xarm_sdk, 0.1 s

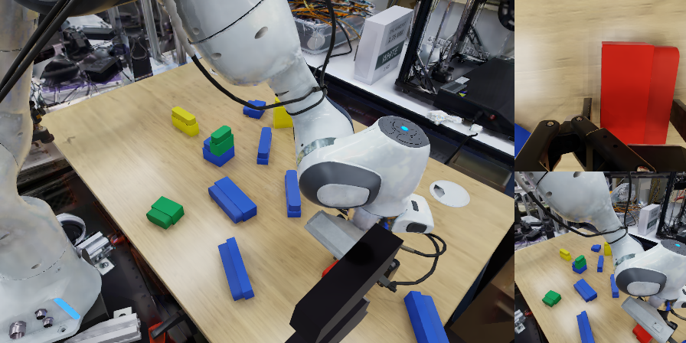R 500 -278 16, -1 1 -100, -9 100 1, 75. Camera 138 -487 624, 40 62 -68, 84 -54 0
arm.set_servo_cartesian([499.9, -277.7, 16.2, 179.6, -0.7, -175.1])
arm.set_gripper_position(727)

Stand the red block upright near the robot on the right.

arm.set_servo_cartesian([501.2, -278.4, 17.9, 180.0, -0.2, -175.1])
arm.set_gripper_position(729)
